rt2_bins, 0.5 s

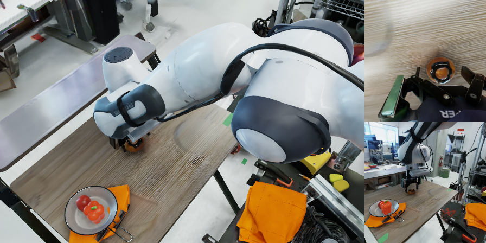R 713 19 21, 0 0 -100, 14 99 0, 89. Camera 233 384 830, 40 -50 -77, -78 -63 0

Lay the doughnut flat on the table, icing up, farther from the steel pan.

0 127 128 127 128 128 128 11
